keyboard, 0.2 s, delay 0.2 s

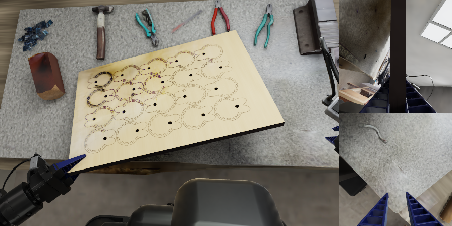R 341 726 116, -23 95 21, 67 0 74, 31. L -330 703 56, 73 21 65, -10 -90 41, 18. Camera 863, -12 96 25, 99 12 0

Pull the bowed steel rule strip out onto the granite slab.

R> x1 L> a6 r37 w26 k7 l2 x18
